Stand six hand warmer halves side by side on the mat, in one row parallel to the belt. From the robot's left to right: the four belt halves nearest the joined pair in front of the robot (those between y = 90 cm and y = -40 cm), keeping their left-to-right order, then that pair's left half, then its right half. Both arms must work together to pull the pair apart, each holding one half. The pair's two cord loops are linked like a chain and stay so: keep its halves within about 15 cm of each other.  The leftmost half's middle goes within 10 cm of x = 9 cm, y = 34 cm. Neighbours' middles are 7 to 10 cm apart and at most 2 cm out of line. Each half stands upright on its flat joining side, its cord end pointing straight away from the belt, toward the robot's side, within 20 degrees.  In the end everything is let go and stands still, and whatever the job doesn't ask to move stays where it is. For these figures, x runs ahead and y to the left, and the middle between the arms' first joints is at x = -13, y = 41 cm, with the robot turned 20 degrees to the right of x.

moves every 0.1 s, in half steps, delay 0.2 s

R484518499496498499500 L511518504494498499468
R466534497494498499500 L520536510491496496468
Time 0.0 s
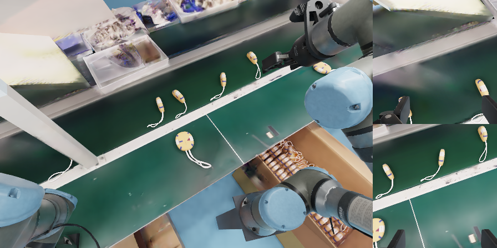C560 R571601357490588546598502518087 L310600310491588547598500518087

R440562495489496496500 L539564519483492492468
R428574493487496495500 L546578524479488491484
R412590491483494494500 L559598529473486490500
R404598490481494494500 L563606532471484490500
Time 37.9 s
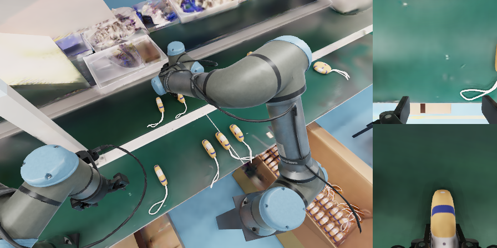C560 R491707417500600499575500566027 L441659273500600500586500551087

R501380494
R509376459502504500490
R514390425
R523432382500508500490
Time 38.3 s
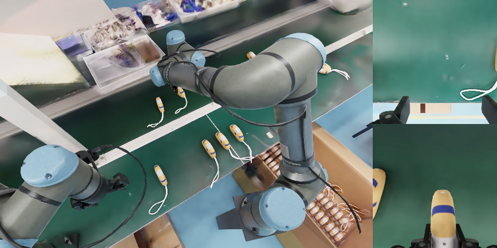C560 R491688415500600500575500566027 L441659273500600500586500551087

R527462365500508500490
R530490349500510500490
R528492351502508500490
R530498349500510500490
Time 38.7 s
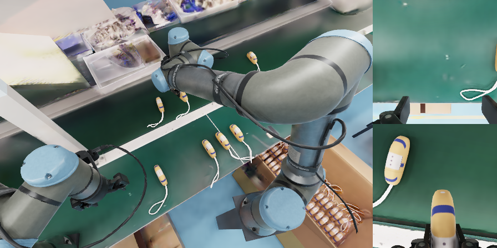C560 R497680388501600500579500562027 L441659273500600500586500551087

R530496349500510500490
R530496349500510502490
R530496351502508502490
R530498351502508502490
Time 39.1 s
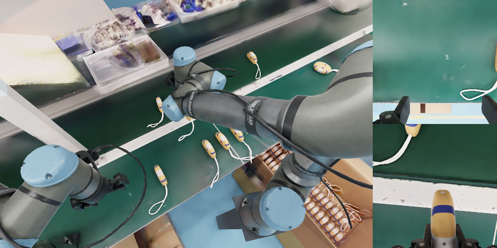C560 R502679363501600500582500557027 L441659273500600500586500551087

R530500351500508500490
R528518361500508500490
R526536370500508500490
R518568408500506500490
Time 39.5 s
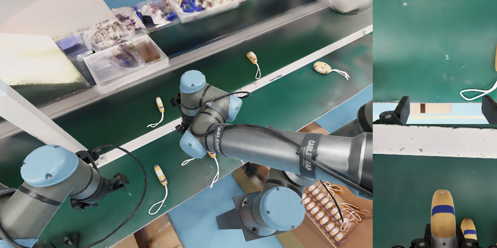C560 R508680336500600500585500553027 L441659273500600500586500551087

R511586439
R506582473
R503564486
R500532498
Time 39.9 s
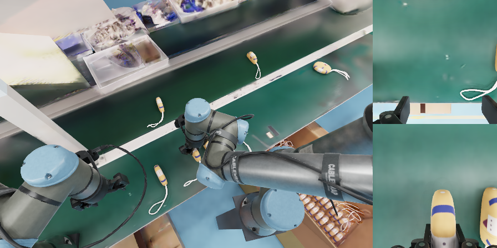C560 R510695323500600500586500551027 L441659273500600500586500551087

R500514498
hold
hold
hold
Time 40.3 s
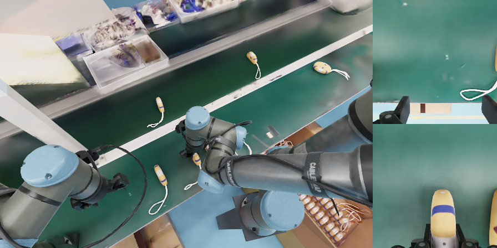C560 R510698323500600500586500551027 L441659273500600500586500551087

hold
R500510498
R500520498
R500526500
R498522500
R500512500
R500506500
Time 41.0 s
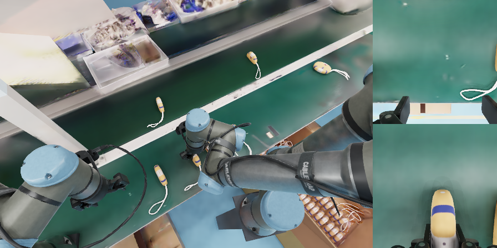C560 R510702323500600500586500551027 L441659273500600500586500551087

R500500500500502500521
R500500500500502500521
R500500500500502500521
R500500500500500500515
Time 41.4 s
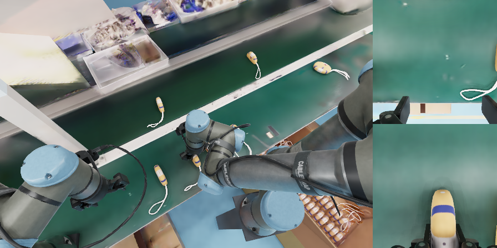C560 R510702322500600500587500550033 L441659273500600500586500551087

hold
hold
hold
R500476500
